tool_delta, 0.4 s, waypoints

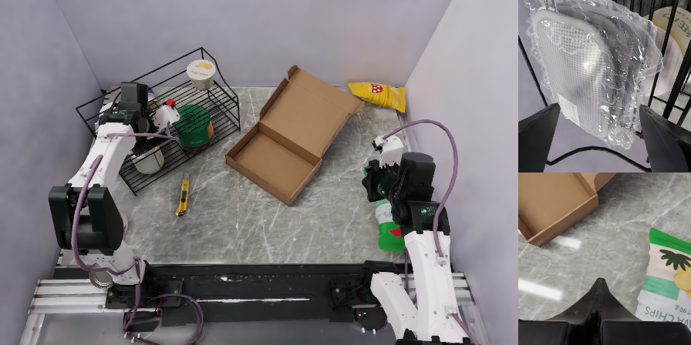R 294 742 423, -24 57 79, 96 -1 29, 0. L -353 769 589, -24 78 58, 48 61 -63, 85. Camera 963, 2 86 51, 100 -2 0

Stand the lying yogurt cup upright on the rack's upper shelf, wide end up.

R500500500500500500500 L495520393473510511501
